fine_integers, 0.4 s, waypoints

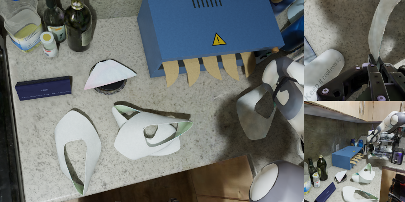R 566 -469 116, -4 -21 -98, 21 95 -21, 6. Camera 301 203 953, 27 -23 -94, -6 -97 22
56648,-46902,11596,-3350,-30835,3326,578

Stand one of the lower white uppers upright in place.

51099,-49520,11320,-11279,-28428,2685,50
